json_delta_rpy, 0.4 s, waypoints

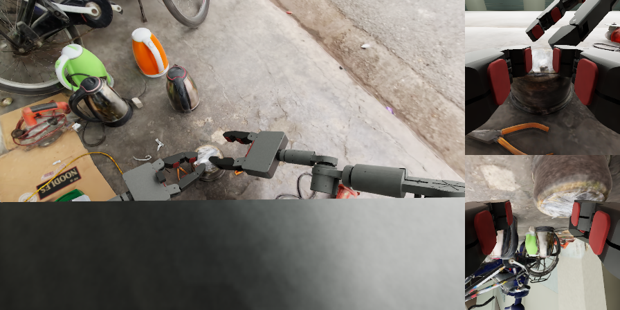R 559 44 109, 36 74 -56, -89 45 2, 106. L 497 136 107, 55 -81 -22, -83 -55 -5, 46. Base. Camera 139 1 974, 41 -1 -91, -1 -100 0

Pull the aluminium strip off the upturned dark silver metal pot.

{"right": {"position": {"x": -0.7, "y": -0.6, "z": -2.0}, "rotation": {"roll": -1.4, "pitch": -0.4, "yaw": 0.3}}, "left": {"position": {"x": -0.6, "y": 2.8, "z": 0.0}, "rotation": {"roll": 0.0, "pitch": 0.0, "yaw": 0.1}, "grip": 0.50}}
